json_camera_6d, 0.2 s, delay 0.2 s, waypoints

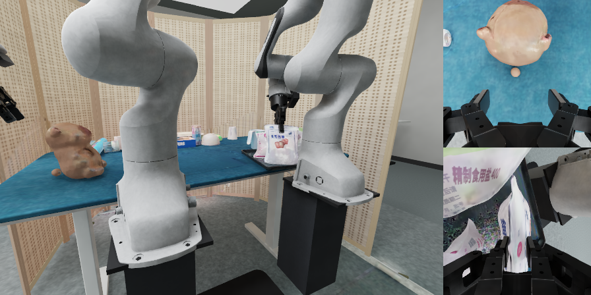R 255 -75 862, -3 96 -29, -5 -29 -95, 21. L -601 -88 577, 35 84 42, 52 19 -83, 70. Camera 251, 1 -98 -22
{"right": {"position": [0.255, -0.075, 0.862], "rotation": [0.998, 0.016, -0.057, -0.049, -0.293, -0.955], "gripper": 0.021}, "left": {"position": [-0.601, -0.088, 0.577], "rotation": [0.775, -0.513, 0.370, 0.524, 0.194, -0.830], "gripper": 0.070}}

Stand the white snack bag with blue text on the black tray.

{"right": {"position": [0.254, -0.073, 0.863], "rotation": [0.998, 0.021, -0.059, -0.050, -0.291, -0.955], "gripper": 0.020}, "left": {"position": [-0.601, -0.087, 0.577], "rotation": [0.775, -0.512, 0.370, 0.524, 0.194, -0.830], "gripper": 0.070}}
